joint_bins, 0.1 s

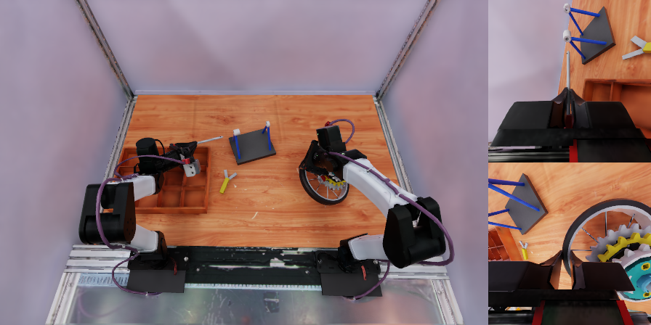R joints 18 76 49 -25 -1 37, 304 -181 101, 57 21 -80, -20 -90 -38, 17. L joints 3 83 27 35 53 78, 368 210 133, 60 -77 -21, -50 -16 -85, 8. Camera -181 8 936, 51 3 -86, 2 -100 -2

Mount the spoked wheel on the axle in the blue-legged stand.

116 123 130 124 112 127 0 128 128 128 128 128 128 0
